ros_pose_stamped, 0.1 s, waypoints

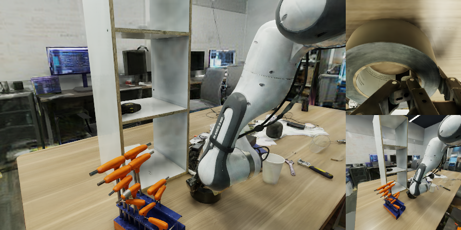R 595 -28 33, 41 -1 -91, 2 100 -1, 30. Camera 90 445 543, 78 -56 -29, -59 -81 0
pose: {position: {x: 0.5951, y: -0.0282, z: 0.0329}, orientation: {x: 0.008, y: 0.978, z: -0.005, w: 0.208}}
gripper: {position: 0.0304}

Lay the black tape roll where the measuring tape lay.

pose: {position: {x: 0.5951, y: -0.0282, z: 0.0329}, orientation: {x: 0.009, y: 0.978, z: -0.005, w: 0.208}}
gripper: {position: 0.0054}
